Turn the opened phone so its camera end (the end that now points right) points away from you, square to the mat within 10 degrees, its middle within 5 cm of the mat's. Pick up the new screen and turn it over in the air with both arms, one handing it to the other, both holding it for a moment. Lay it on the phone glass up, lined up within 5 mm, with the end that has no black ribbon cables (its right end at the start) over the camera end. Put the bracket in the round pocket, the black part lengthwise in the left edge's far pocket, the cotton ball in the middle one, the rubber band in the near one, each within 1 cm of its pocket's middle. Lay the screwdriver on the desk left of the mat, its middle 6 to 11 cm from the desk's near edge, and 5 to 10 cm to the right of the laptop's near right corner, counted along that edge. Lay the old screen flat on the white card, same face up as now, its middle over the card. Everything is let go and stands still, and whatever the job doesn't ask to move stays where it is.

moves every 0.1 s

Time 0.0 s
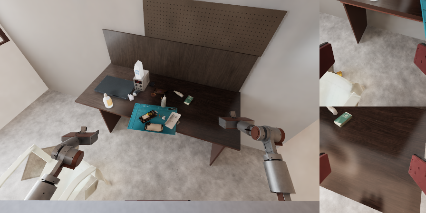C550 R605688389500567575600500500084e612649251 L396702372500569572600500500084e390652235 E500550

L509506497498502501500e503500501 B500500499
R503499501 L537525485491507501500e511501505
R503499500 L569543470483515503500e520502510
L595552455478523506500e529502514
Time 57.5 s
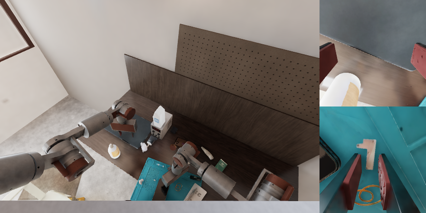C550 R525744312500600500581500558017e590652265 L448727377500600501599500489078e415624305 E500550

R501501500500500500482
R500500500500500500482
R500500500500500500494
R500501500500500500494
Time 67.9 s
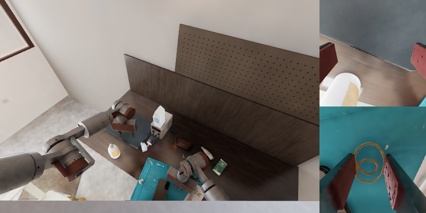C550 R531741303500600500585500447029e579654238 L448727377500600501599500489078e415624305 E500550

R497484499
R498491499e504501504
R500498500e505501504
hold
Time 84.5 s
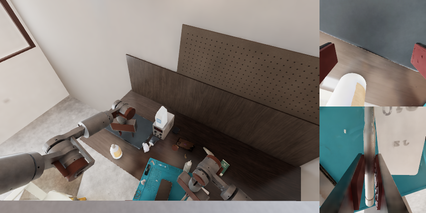C550 R540732293500600500566500425010e606657244 L447728380500600501599500489078e414625309 E500550

B507517500
B508517500
B508516500
B508516500
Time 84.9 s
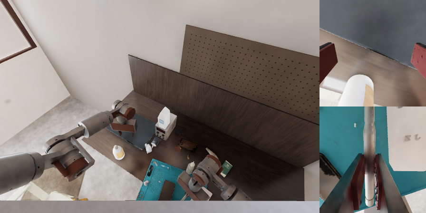C550 R540734293500600500566500425010e605659244 L448729380500600501599500488078e414626309 E500550

B508516500
B506512500
B504508500
B503504500
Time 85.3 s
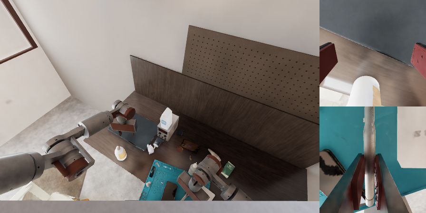C550 R540730290500600500566500425010e606655241 L448725376500600501599500489078e414622305 E500550

hold
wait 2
R497501502e497500503
R487504508500498501491e490500509
R474507517500494503491e481499517
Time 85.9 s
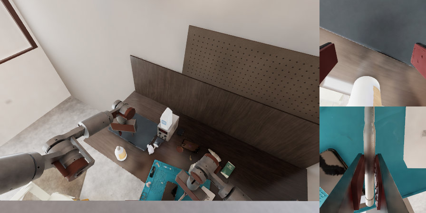C550 R537731292499600500568500427010e602655244 L448725376500600501599500489078e414622305 E500550

R462509525500492504491e473497524
R454510530501491504491e466495530
R448509533502489505491e462492533
R444507535502487505491e459488535
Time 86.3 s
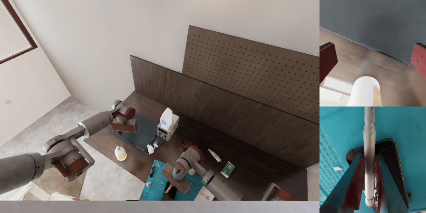C550 R518736304493600500578506438010e589652255 L448725376500600501599500489078e414622305 E500550

R443505535503487504491e456484536
R445502534504487504491e456481533
R450500532504488503491e458479530
R456498529504489502491e461478527
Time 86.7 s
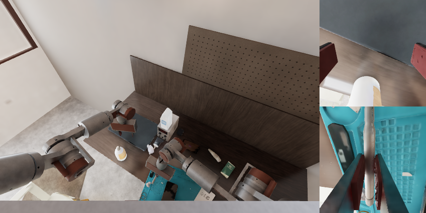C550 R496738318488599503588512454010e571645268 L448725376500600501599500489078e414622305 E500550

R463496525504489501491e466478522
R471496520504491501491e472481517
R479496515504494500491e480486511
R488497509502497500491e488491506
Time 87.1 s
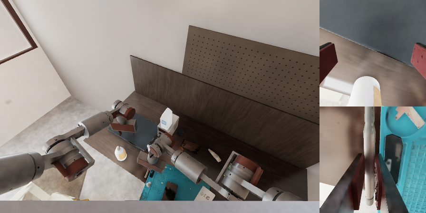C550 R486737325486599507592515465010e561638275 L448725376500600501599500489078e414622305 E500550

R494498503e495496502
hold
hold
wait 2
R499505503501499501491
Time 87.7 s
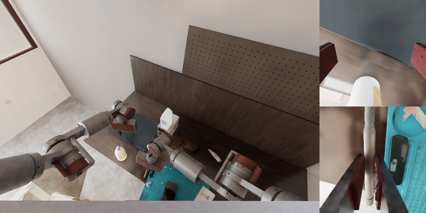C550 R485737326486599507593516466010e559637275 L448725376500600501599500489078e414622305 E500550

R497510505501498501491
R497508504
R497507502
R498509501
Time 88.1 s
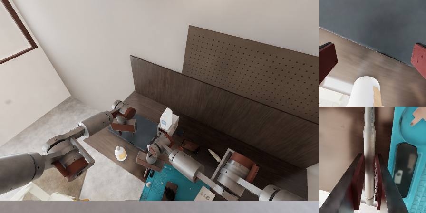C550 R484741327485599507593516467010e557635276 L448725376500600501599500489078e414622305 E500550

R498506500
R499501500501500501514
R500500500501500501508
hold
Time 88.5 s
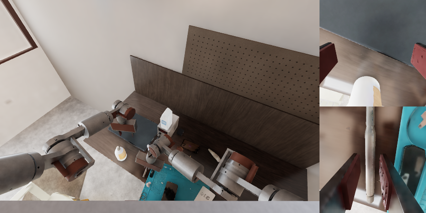C550 R483741328484598509593518468019e556635276 L448725376500600501599500489078e414622305 E500550

hold
hold
hold
hold
R503490498500500500522
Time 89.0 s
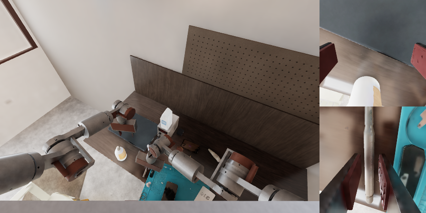C550 R483740328484598509593518468025e557635276 L448725376500600501599500489078e414622305 E500550

R508480496500500500522
R513479494500500499540
R515480494500500499540
R510489496500500500524
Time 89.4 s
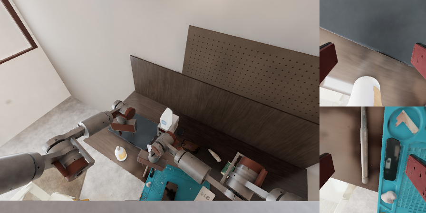C550 R487732326484598509593518468079e566640274 L448725376500600501599500489078e414622305 E500550

R504498499499500500505
hold
hold
hold
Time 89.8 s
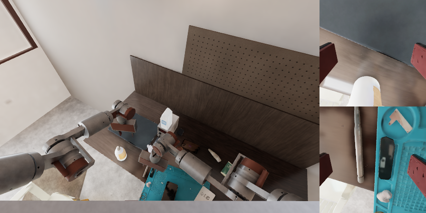C550 R489732325485598508593517467081e567641274 L448725376500600501599500489078e414622305 E500550

hold
R502500502500502500500e502501500
R509501508499508501500e504501501
R519501516497516501500e508501502
R529502523496523501500e511501504
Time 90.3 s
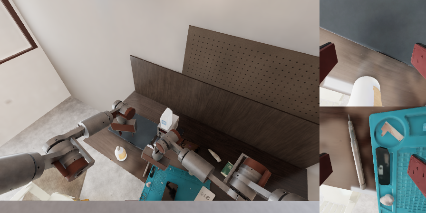C550 R493732330484598508586518451081e569641275 L448725376500600501599500489078e414622305 E500550

R536502529495529502500e514502505
R544502533494534503500e517502506
R551502535493538503500e519501507
R556502535493540502500e520501507
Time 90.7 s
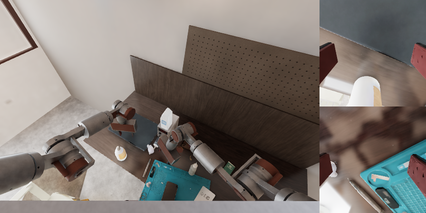C550 R512733344484599507548514413081e576641277 L448725376500600501599500489078e414622305 E500550

R559501534494541502500e521500507
R560500532494540503500e522500506
R560500529494538503500e521500506
R556499525495536503500e520499506
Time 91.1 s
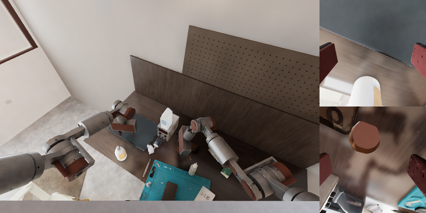C550 R537733358484599507490506401081e584641280 L448725376500600501599500489078e414622305 E500550

R550499521495532502500e518499505
R543499516496526502500e515498505
R532498512498519502500e511499502
R519499507499511501500e507500501
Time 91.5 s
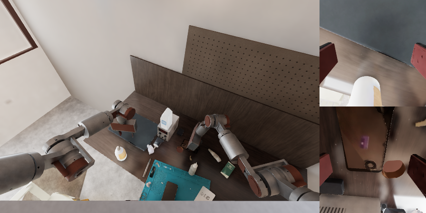C550 R553732364485598508457500410081e590641282 L448725376500600501599500489078e414622305 E500550

R507499502499504500500e502499502
hold
hold
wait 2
R500510502e498498504
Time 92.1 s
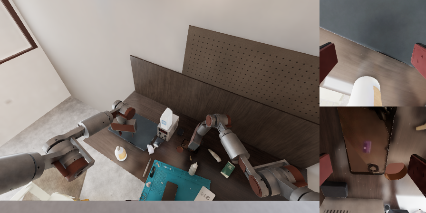C550 R554733364485599507455499411081e590641282 L448725376500600501599500489078e414622305 E500550

R501528504e495493510
R502530503e495493511
R501514502e497496505
R499502501
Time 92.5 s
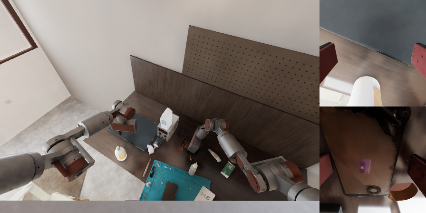C550 R555742364485599506455499411081e589639285 L448725376500600501599500489078e414622305 E500550

hold
hold
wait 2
R500500501501500501500
R499500502501500502500
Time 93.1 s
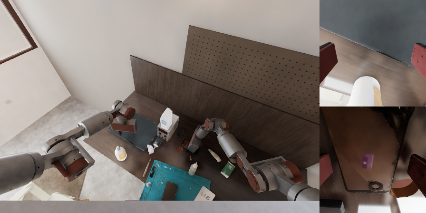C550 R554742365484599507455499411081e589639285 L448725376500600501599500489078e414622305 E500550

R499500502501499503500
R499500503502499503500
R499501502502500503500
R498500502
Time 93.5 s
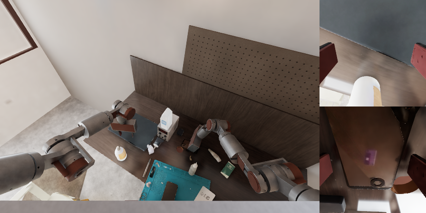C550 R554742366480598509456500410081e590639284 L448725376500600501599500489078e414622305 E500550

R498500502501499502500
R499500503501498503500
R499501502501499503500
R499501502502500502500
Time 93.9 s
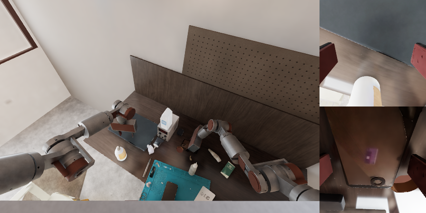C550 R553742367477597510457499410081e590639284 L448725376500600501599500489078e414622305 E500550

R499500502502500502500
R500501501
R500502501
hold
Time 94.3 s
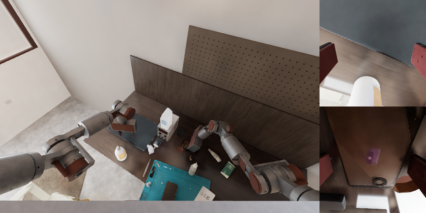C550 R553743367475596511457500410081e591640284 L448725376500600501599500489078e414622305 E500550

R500501500
R500500500
R500500500
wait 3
R500501500
R500501500500500500474
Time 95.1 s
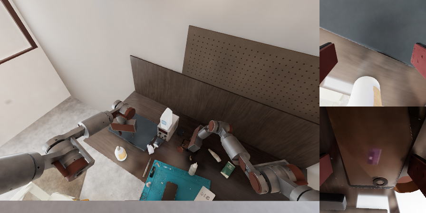C550 R553743367475596512457500410074e591640284 L448725376500600501599500489078e414622305 E500550

R500500500500500500474
R500500500500500500489
R500501500500500500491
R500500500500500500491
R500500500500500500491
R503484499500499500490
